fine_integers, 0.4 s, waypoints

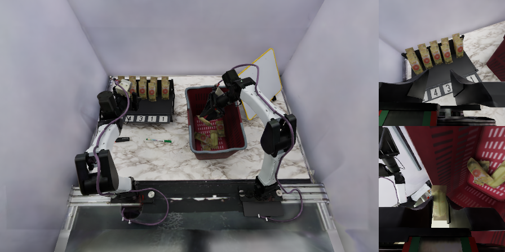R 310 -41 215, -9 78 -62, -13 -63 -76, 31. L 430 306 217, 93 -30 -22, -33 -94 -9, 60. Camera -170 39 957, 50 -1 -87, -1 -100 0
30957,-4104,21512,-22492,1013,1726,3063,42975,30612,21710,22997,-4753,18676,6015

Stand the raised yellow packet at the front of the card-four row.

31207,-707,28512,-19686,6975,7110,2477,35787,17715,26710,18592,-9971,19396,6054
